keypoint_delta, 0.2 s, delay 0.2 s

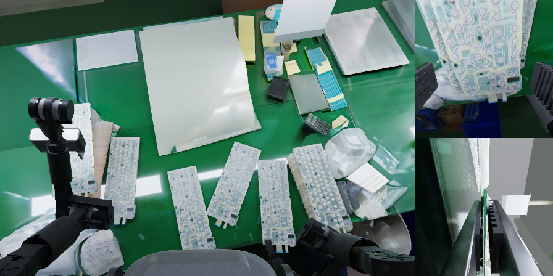R 240 1424 261, -20 0 98, 1 -100 1, 5. L -452 1130 495, -2 100 -4, 100 2 1, 80. Camera 1454, 1 90 44, 100 -1 0

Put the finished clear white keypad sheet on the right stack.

R546466502473488494473497493 L500500500501500500501500500
